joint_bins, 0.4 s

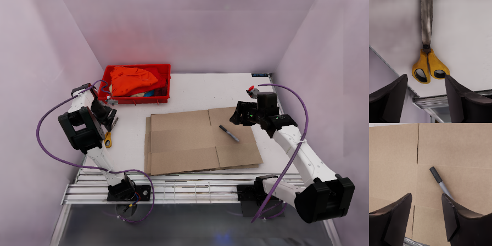R joints 9 66 54 -31 -15 13, 301 -204 174, 64 36 -67, 17 -93 -33, 45. L joints 24 119 97 -69 -1 39, 324 477 64, -2 0 -100, -26 -97 1, 58. Camera -122 25 855, 51 2 -86, 0 -100 -2

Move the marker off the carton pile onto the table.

141 172 172 82 142 97 131 128 128 141 115 128 128 182
